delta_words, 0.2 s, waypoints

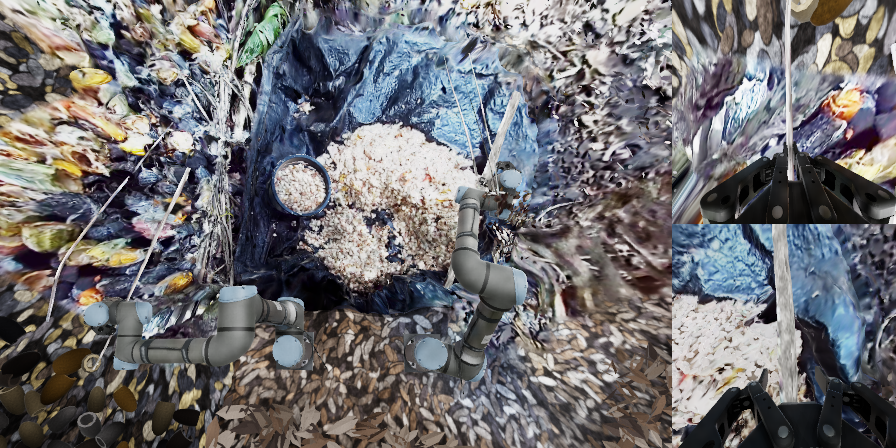R 623 1769 716, 5 96 27, 91 7 -40, 76. L -925 1590 174, -25 94 22, -88 -31 36, 10. Camera 1970, -5 95 30, 100 5 0

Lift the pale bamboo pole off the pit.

R right 2 down 4 tipaway 0 open 1 L left 7 down 3 near 4 tipaway 0 close 10
